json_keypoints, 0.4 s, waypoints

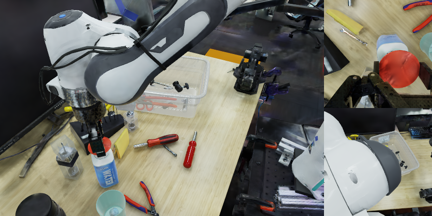R 600 236 175, -2 -1 -100, -58 81 0, 61. Camera 294 579 690, 26 -70 -67, -94 -35 0
{"arm": {"points": [603.0, 237.3, 294.7, 624.0, 203.1, 174.5, 576.6, 269.1, 174.9]}}

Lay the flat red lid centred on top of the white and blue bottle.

{"arm": {"points": [601.7, 234.0, 278.3, 613.5, 216.6, 158.4, 589.7, 250.4, 158.3]}}
